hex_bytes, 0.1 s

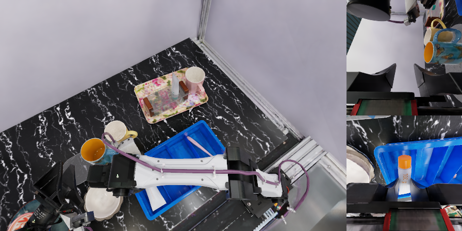R -89 664 68, 1 97 24, 88 -12 46, 30. L -304 546 89, 51 -7 86, 6 100 4, 56. Camera 757, 0 91 42, 100 0 0

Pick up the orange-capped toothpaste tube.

7FF7FB7FE8127F87F6FFF80080080080080080057E
